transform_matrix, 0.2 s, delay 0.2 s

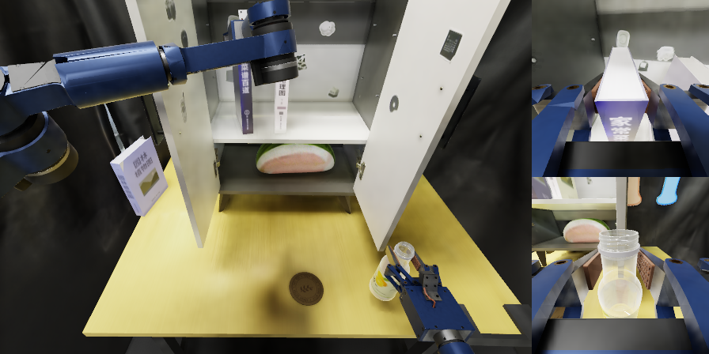R 358 -306 226, 99 -2 -14, -2 -100 1, 39. L 758 68 578, 93 22 -31, 22 -97 -1, 33. Base. Camera 21 1 730, 77 0 -64, 0 -100 0
right matrix: 0.143 -0.023 0.989 0.358 0.004 -1.000 -0.023 -0.306 0.990 0.007 -0.143 0.226; gripper: 0.039
left matrix: 0.304 0.224 0.926 0.758 0.063 -0.974 0.216 0.068 0.951 -0.007 -0.310 0.578; gripper: 0.033
base: 0.000 0.000 0.000

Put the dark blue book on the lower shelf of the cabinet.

right matrix: 0.143 -0.023 0.989 0.358 0.002 -1.000 -0.024 -0.307 0.990 0.005 -0.143 0.226; gripper: 0.033
left matrix: 0.304 0.225 0.926 0.759 0.064 -0.974 0.216 0.068 0.951 -0.006 -0.310 0.578; gripper: 0.056
base: 0.000 0.000 0.001
